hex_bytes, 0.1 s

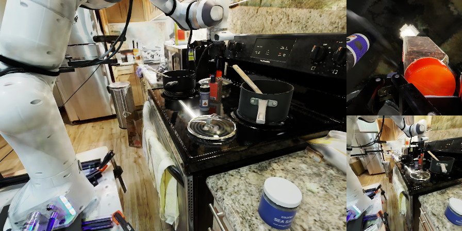R 190 210 814, 0 100 0, 47 0 88, 59. Camera 307, -3 44 90, 100 6 0

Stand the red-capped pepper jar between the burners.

8008008008008008000AF
